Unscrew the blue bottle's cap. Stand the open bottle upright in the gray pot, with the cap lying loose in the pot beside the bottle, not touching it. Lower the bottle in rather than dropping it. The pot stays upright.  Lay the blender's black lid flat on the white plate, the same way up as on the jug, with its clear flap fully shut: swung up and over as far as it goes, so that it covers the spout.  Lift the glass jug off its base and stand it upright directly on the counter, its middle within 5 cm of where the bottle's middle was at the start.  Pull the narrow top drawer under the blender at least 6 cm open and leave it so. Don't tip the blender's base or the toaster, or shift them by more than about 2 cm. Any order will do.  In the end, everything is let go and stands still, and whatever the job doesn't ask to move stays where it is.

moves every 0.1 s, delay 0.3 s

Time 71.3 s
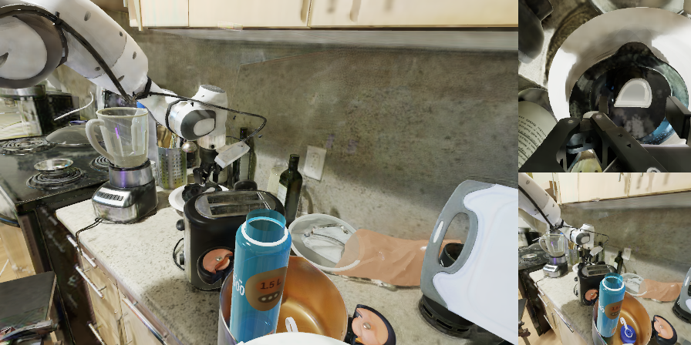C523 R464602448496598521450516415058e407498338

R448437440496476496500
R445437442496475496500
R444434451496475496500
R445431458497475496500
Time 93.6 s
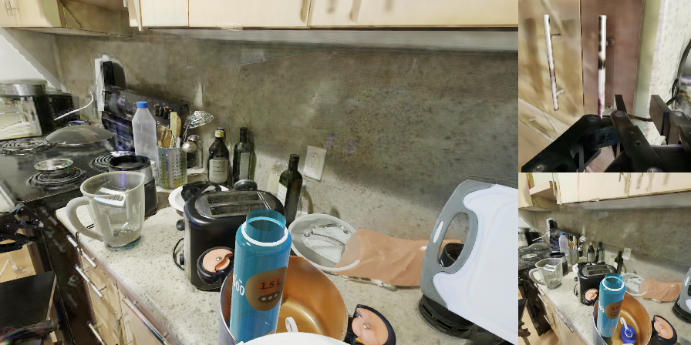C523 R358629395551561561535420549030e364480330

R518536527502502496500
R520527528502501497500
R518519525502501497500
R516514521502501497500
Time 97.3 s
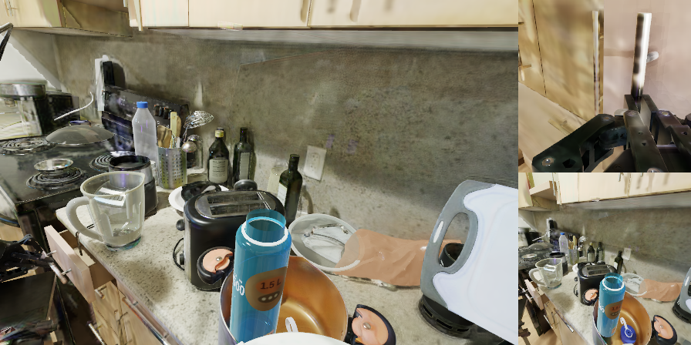C523 R357650391550567555540426554011e366495349

R489502484494499504518
R489502484494499504518
R489502484494499504518
R492500486495500503510
R496498489496500502500
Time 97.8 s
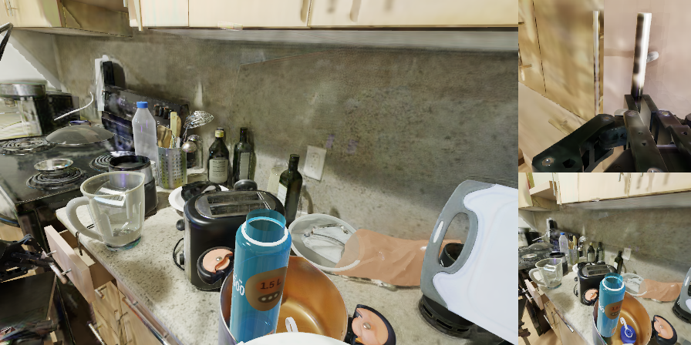C523 R356650391550567555540426555015e366495349

R498498492496500501500
R501498494
R504495500
R505494503
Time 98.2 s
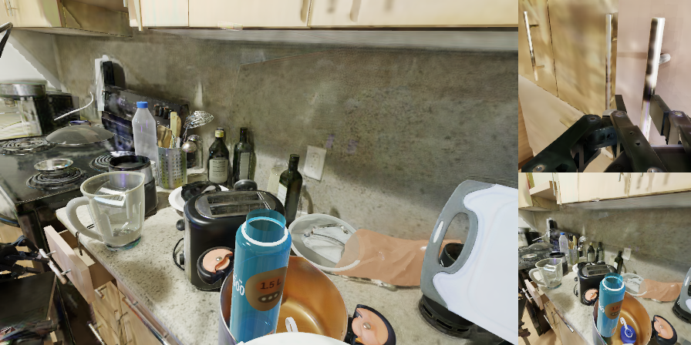C523 R353652388547571552542430557030e366495349

R504495503
R502496502
hold
R496495497
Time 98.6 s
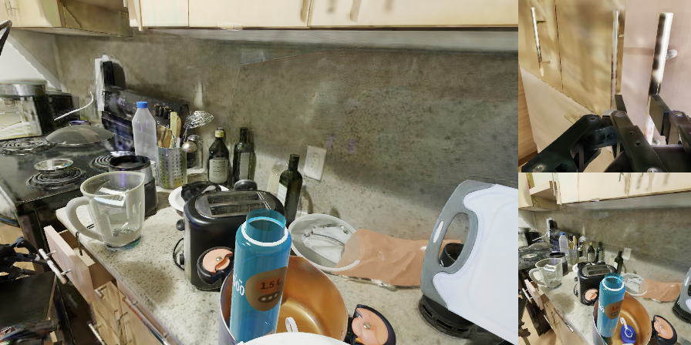C523 R354651387547572551542431559030e367494348

R493491493
R489480489
R486469486
R489461489
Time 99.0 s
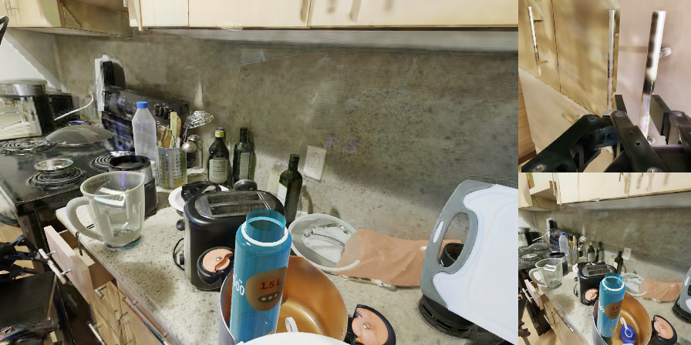C523 R354650387548572551542431559030e367493347

R494456493
R499462498
R503469500
R504481501
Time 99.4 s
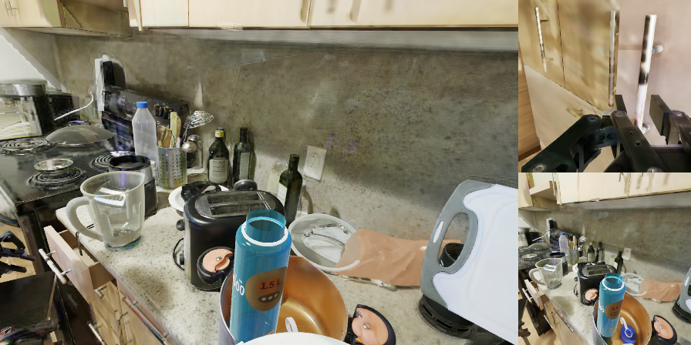C523 R349643383547573549543432559030e365487341

R503490501
R502497501
R500500501
hold
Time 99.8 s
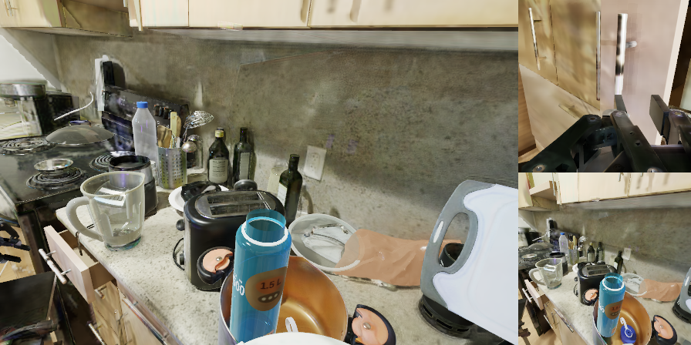C523 R349635383547572551542431559030e363480331

R499501501
R499501501
R499501501
R498501501
R498501501
R498501501
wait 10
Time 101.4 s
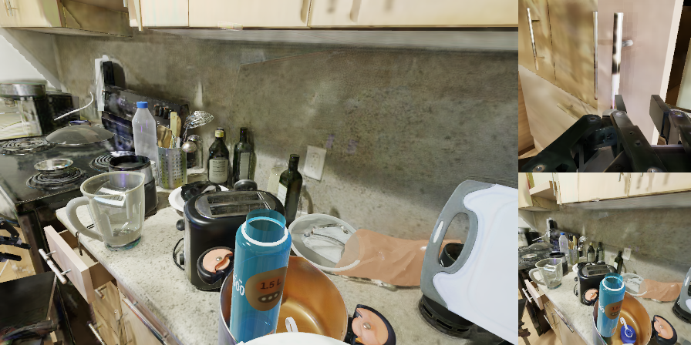C523 R350634383547572551542431559030e363479330

hold
hold
hold
hold
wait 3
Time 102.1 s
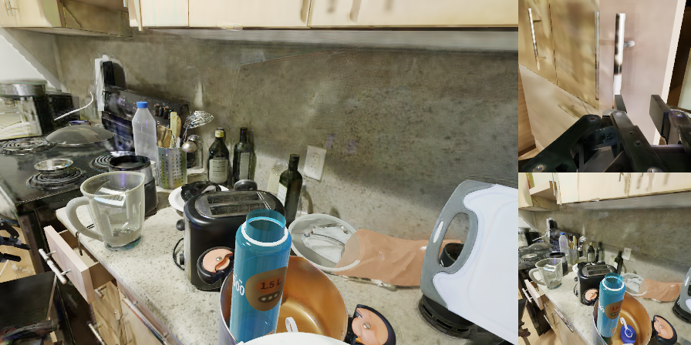C523 R349634383547572551542431559030e363480330

hold
hold
hold
hold
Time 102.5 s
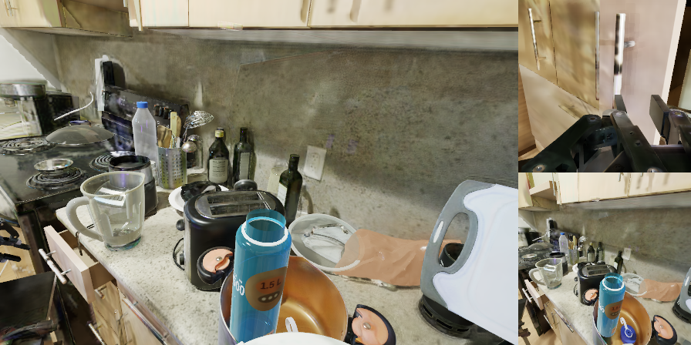C523 R349634383547572551542431559030e363480330

done
